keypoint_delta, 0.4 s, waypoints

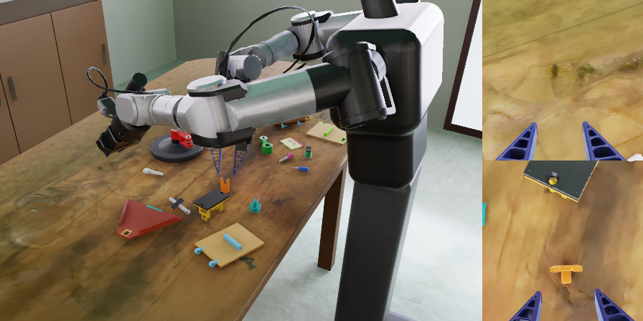R -39 734 1161, -11 87 -49, -98 -1 20, 41. L -354 699 1210, -48 70 53, 75 0 67, 37. Camera 788, 0 51 86, 100 0 0

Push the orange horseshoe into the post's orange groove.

R494537483498499500506500497 L500500500503500503497500497
